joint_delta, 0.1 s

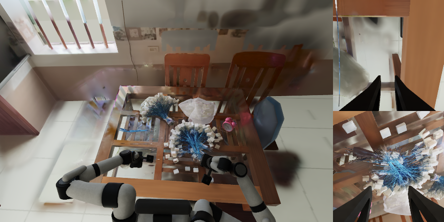R joints 53 81 102 -143 19 -43 -88, 295 -228 264, 38 10 -92, 30 93 22, 45. L joints -53 72 -69 -131 3 42 -55, 339 176 114, -1 -16 -99, -100 3 1, 17. Camera -129 -20 1218, 65 2 -76, 3 -100 -1

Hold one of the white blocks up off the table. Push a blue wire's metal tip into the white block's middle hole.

R518532460494489602519501 L525492527541518444505502
